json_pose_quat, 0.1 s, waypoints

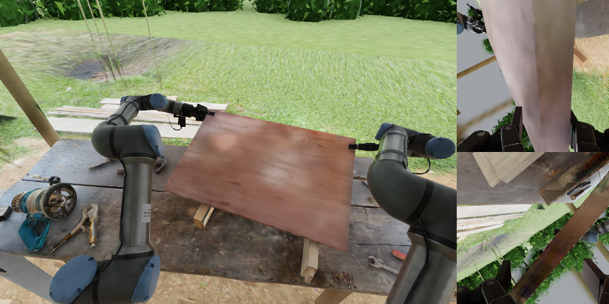R 734 -522 235, 21 93 -31, -78 35 52, 72. L 872 167 223, 14 -97 -22, 38 25 -89, 42. Camera -113 -142 844, 74 16 -65, 22 -98 0
{"right": {"position": [0.734, -0.522, 0.235], "rotation": [0.335, -0.301, 0.750, 0.484], "gripper": 0.072}, "left": {"position": [0.872, 0.167, 0.223], "rotation": [0.175, 0.113, 0.772, -0.600], "gripper": 0.042}}

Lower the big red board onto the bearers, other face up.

{"right": {"position": [0.737, -0.522, 0.221], "rotation": [0.335, -0.302, 0.750, 0.484]}, "left": {"position": [0.876, 0.164, 0.213], "rotation": [0.169, 0.102, 0.774, -0.602], "gripper": 0.041}}
